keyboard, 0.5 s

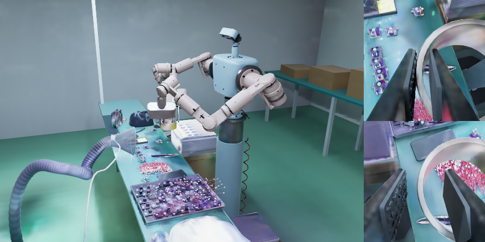R -38 628 1739, 5 82 -57, -100 1 -7, 30. L -116 639 1732, -5 74 67, 100 0 8, 10. Camera 891, 0 34 94, 100 0 0

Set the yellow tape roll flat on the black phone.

R> a1 r26 w20 z26 L> x10
